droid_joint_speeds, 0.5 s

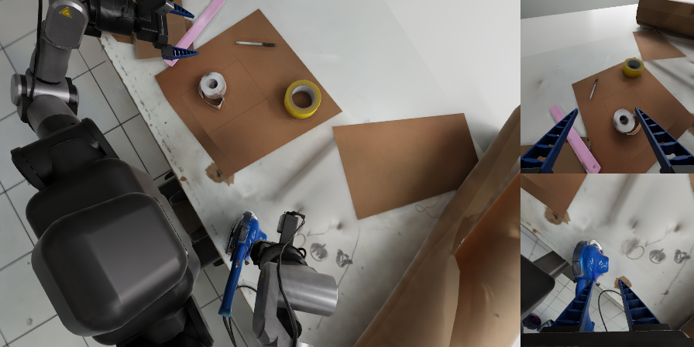R joints 8 -144 -26 -133 42 -57 92, 231 -198 198, -8 10 -99, 68 -72 -12, 46. L joints 16 52 54 -121 -86 -77 -67, 345 412 222, 76 -32 -57, -38 -92 1, 101. Camera 285 -51 933, 4 6 -100, 86 -51 0

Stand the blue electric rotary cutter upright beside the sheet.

[0.14, -0.51, -0.29, -0.02, -0.44, -0.09, 0.07, 0.54, 0.00, 0.00, 0.00, 0.00, 0.00, 0.00, 0.00, 0.00]
